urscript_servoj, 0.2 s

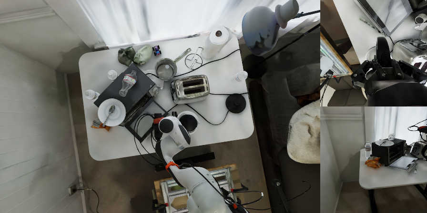R joints -23 -3 37 -136 -13 129 124, 468 74 208, -4 -22 -98, 98 -19 0, 39. Camera 502 172 1474, 7 -2 -100, -20 -98 0
servoj([-0.4086, -0.0550, 0.6504, -2.3794, -0.2328, 2.2540, 2.1628])
rq_move(138)

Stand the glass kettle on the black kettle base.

servoj([-0.4290, -0.0751, 0.6102, -2.4005, -0.2325, 2.2705, 2.1017])
rq_move(253)
